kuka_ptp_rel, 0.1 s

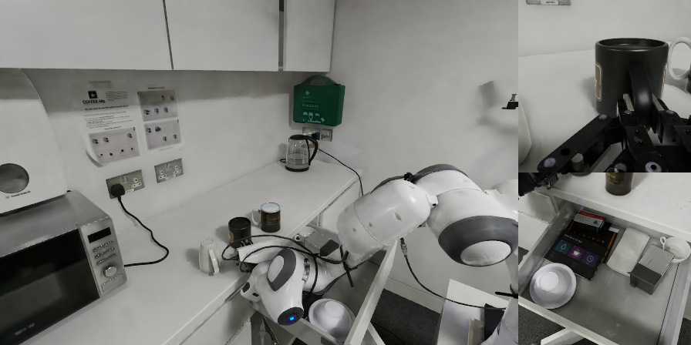R joints 47 47 -22 -95 -104 122 -31, 764 216 39, 88 -47 -4, -47 -88 0, 19. Camera 225 763 612, 61 -71 -36, -76 -65 -2

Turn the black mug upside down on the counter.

PTP_REL {A1 0.18, A2 0.05, A3 -0.22, A4 0.00, A5 0.11, A6 0.11, A7 0.03}
GRIP(0.1)
